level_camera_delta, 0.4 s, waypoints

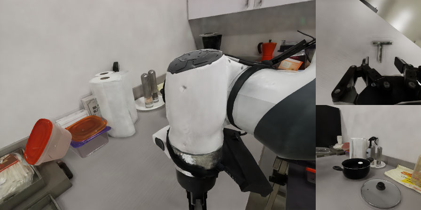R 41 375 206, 0 100 1, -9 1 -100, 62. Camera 437, -5 44 90, 99 12 0

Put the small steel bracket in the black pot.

R502530496499498500489
